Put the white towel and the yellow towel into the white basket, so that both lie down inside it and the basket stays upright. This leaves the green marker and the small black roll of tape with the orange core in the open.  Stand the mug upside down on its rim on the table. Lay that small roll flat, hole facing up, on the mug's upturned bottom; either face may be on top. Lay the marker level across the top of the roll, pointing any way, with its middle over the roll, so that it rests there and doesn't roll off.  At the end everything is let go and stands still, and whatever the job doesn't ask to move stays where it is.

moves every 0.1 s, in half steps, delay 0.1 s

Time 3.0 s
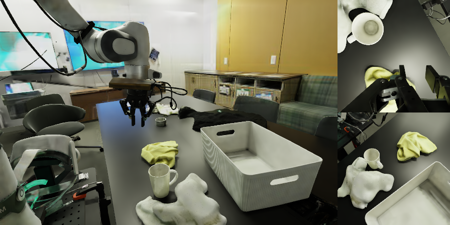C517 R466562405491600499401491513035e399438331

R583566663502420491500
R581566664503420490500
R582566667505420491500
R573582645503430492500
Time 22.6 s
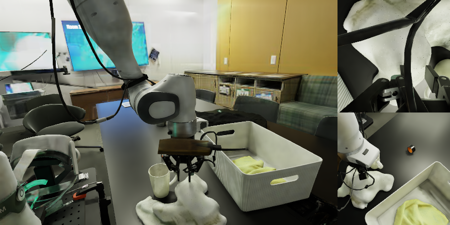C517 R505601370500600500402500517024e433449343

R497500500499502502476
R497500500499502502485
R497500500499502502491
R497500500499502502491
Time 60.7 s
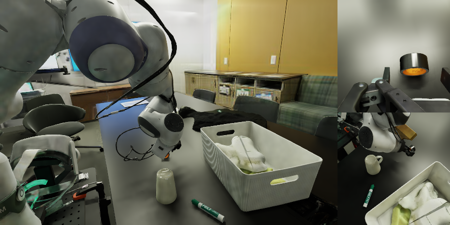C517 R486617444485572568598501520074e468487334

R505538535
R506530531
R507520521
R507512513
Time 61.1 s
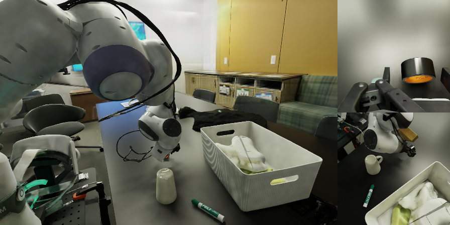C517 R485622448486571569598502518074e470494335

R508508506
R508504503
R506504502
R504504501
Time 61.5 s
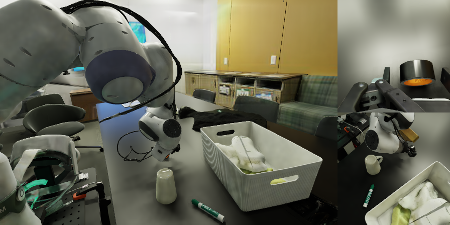C517 R485622449486571569598502518074e470495336

R504504501
R502504501
R502504501
hold
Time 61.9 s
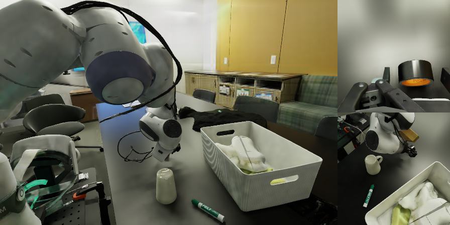C517 R486623449487571569598500519074e471496336

hold
hold
hold
hold
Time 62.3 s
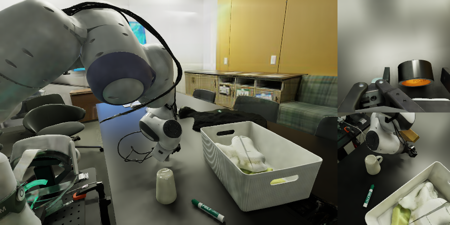C517 R486623449487571569598500519074e471496336

hold
R498500499500500500460
R498500499500500500460
R498500499500500500460
R498500499500500500460
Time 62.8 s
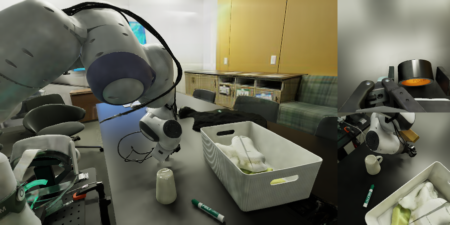C517 R486623449487571569598500519058e471496336

R498500499500500500460
R498500499500500500460
R498500499500500500460
R498500499500500500460
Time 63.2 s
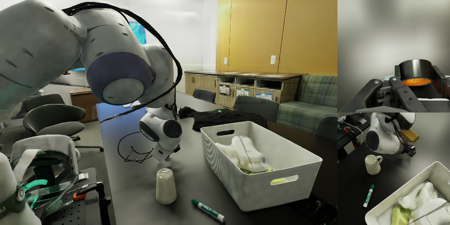C517 R486623449487571569598500519047e470495337

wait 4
R498464496
R499428494498498499490
R499398463479494491490
R499374430461488482490
R494374398440484475490
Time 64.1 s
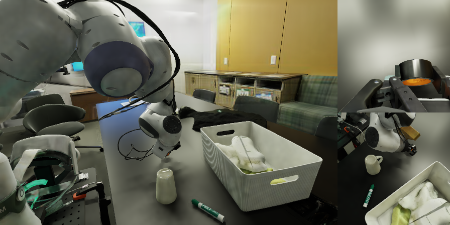C517 R488617447489574566598497520047e464485341

R492376381430480470490
R497374372425480466490
R491372370425482466490
R482394363427486470490
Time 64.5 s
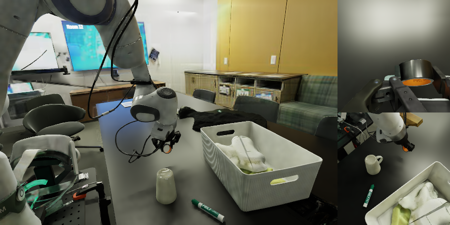C517 R490604433499594535593488534047e442461354

R476420353427488473490
R476444348427488473490
R481458347427490473490
R486464351426490471490
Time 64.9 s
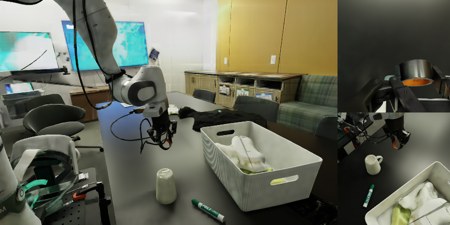C517 R489593416514599501587487548047e421449358

R491466354427490470490
R495468358427488467490
R500468359428488466490
R505474366431488465490
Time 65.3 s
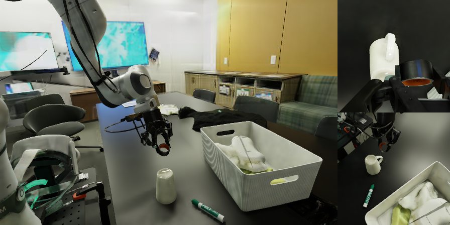C517 R488591398530590469581494559047e415447358

R507478373433488465490
R510502403450492473490
R511526432467494481490
R515524456480498487490
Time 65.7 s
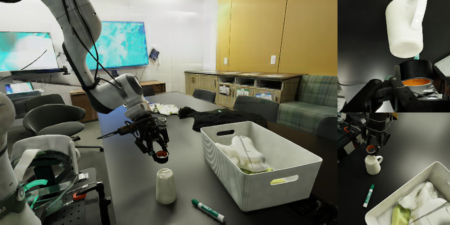C517 R487591385542576450577500564047e413448360

R519512467486500489490
R519498477489500491490
R521490483492500491490
R521486486493500492490
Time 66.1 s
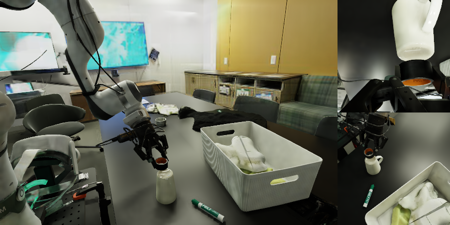C517 R487594383543574448577501564047e413450364

R520486485493500492490
R517488485493500492490
R510492490494500495490
R505496494
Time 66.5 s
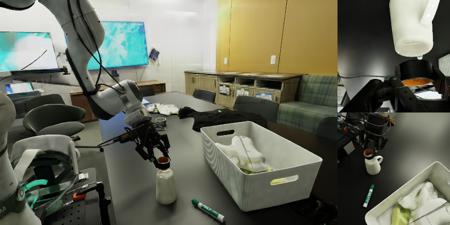C517 R489592381545571446576500565047e413450364

hold
hold
hold
hold
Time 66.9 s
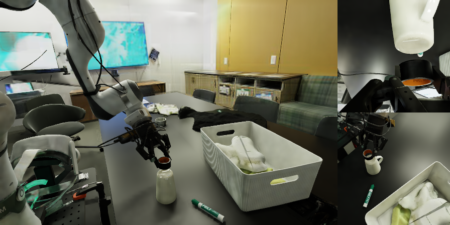C517 R489592381546570445576501564047e414450364

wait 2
R496514505
R494526508
R494534508
R495538509
R498536509
R501534508
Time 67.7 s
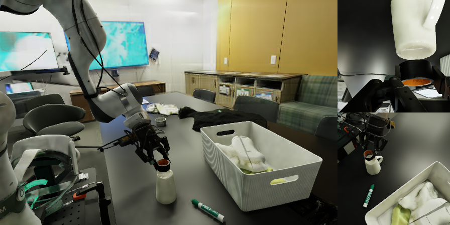C517 R488596381546569444577501564047e414452368

R501530508506500502490
R501528508508500503490
R499522507508498503490
R499516507508498503490e499504507
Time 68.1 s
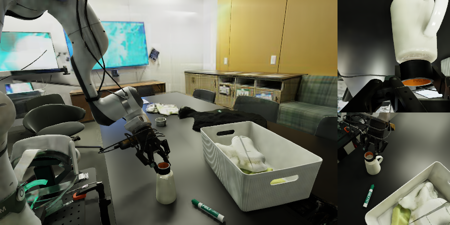C517 R488598381546568444577501564047e415454370

R499512507508498503490e498502506
R501510506506500502490
R499510504506500502490
R499512504506500505490
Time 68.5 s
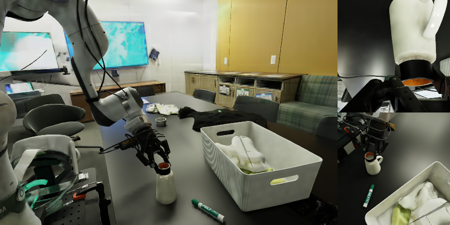C517 R489599382547569444576501565047e414454371

R498510503505500504490
R496506499
R494504498
R494502498
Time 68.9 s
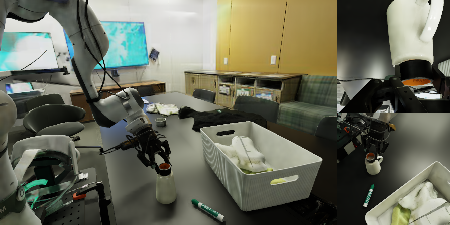C517 R489600382547570446576500565047e414455371

R494500498
R494500498
R496500499
R497500498
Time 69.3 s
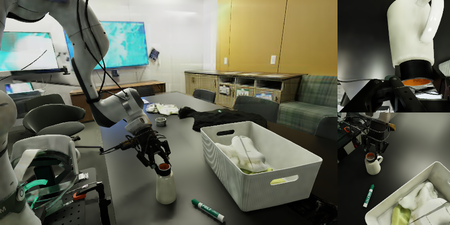C517 R489600382546570446576500565047e414455371

R497500498
hold
hold
hold
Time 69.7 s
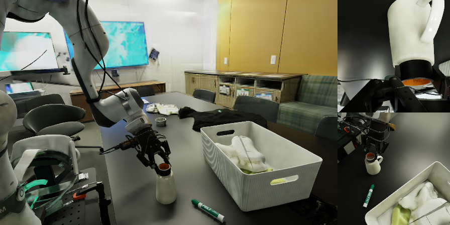C517 R489600382546570446576500565047e414455371

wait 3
R497500498500500500523
R496498499500500500523
R496498499500500500523
R500496503500500500516
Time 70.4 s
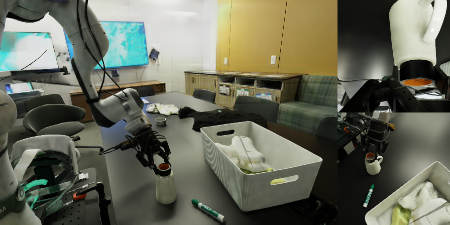C517 R488601381545570445576501565057e414455371

R495468519501500498508
R488440531
R508422522513498510500
R530410504521496519500
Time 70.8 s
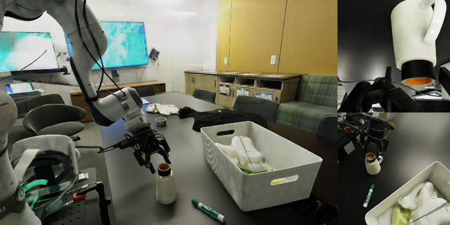C517 R487598385544572447576501565069e414452367

R571436465534494532500
R602466433544492540500
R620494414549490544500
R592502430538492530500
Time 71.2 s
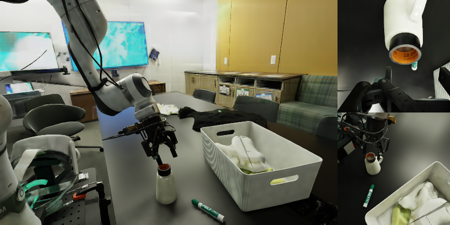C517 R498592379529589464573503568069e417447355

R583508444533492526500
R555510472523492519500
R561516477524492524500
R560516479521492519500
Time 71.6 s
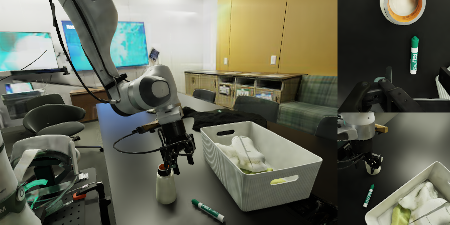C517 R508592370517596480571501570069e424447348

R583522466526492526500
R578522470519492521500
R578550470519492521500
R571576472517492524500
